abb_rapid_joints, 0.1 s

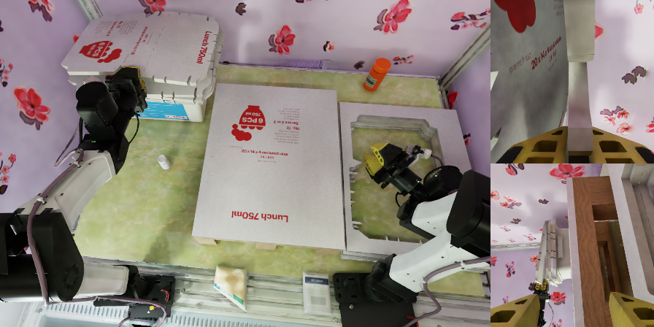R joints -32 103 18 77 -69 83, 334 -325 117, 79 61 -5, -5 -2 -100, 46. L joints 0 89 55 27 6 -90, 493 281 265, 99 -11 -13, 13 1 99, 8. Camera -6 10 803, 41 1 -91, -1 -100 -2
T_ROB_R: MoveAbsJ [-31.6,103.3,18.2,76.5,-69.2,83.2], vmax, fine, tool0;
T_ROB_R: g_MoveTo 45.9;
T_ROB_L: MoveAbsJ [-0.4,88.5,54.6,27.2,5.9,-90.4], vmax, fine, tool0;
T_ROB_L: g_MoveTo 8.3;

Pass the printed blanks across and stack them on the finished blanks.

T_ROB_R: MoveAbsJ [-31.5,103.8,18.1,76.5,-68.4,83.7], vmax, fine, tool0;
T_ROB_R: g_MoveTo 45.5;
T_ROB_L: MoveAbsJ [0.0,88.9,53.3,31.9,8.2,-89.6], vmax, fine, tool0;
T_ROB_L: g_MoveTo 0.0;
